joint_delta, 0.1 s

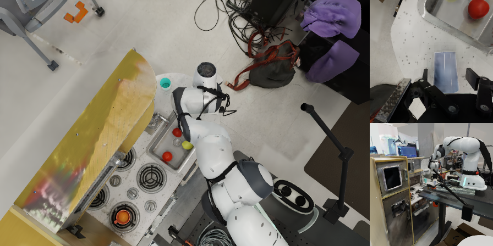R joints -13 80 -29 -62 43 125 8, 598 -349 96, -7 15 -99, 85 53 2, 70. Camera 454 -63 1562, 10 -12 -99, -79 -62 0

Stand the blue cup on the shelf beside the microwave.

R492524499536488481515499
